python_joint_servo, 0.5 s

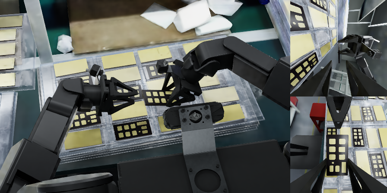R joints -56 26 64 -69 -56 55 50, 475 -43 108, -2 59 -80, 100 3 0, 52. L joints 34 -24 -36 75 113 10 -67, 473 58 126, 1 -97 -26, 2 -26 97, 36. Camera -355 150 1170, 62 -10 -78, -16 -99 0
right.servo_j([-0.981, 0.456, 1.112, -1.203, -0.973, 0.956, 0.869])
right.gripper.move(0.052)
left.servo_j([0.593, -0.416, -0.631, 1.307, 1.979, 0.166, -1.167])
left.gripper.move(0.036)

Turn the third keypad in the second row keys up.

right.servo_j([-1.070, 0.400, 1.176, -0.960, -0.840, 1.080, 0.859])
right.gripper.move(0.042)
left.servo_j([0.591, -0.441, -0.621, 1.310, 1.985, 0.154, -1.186])
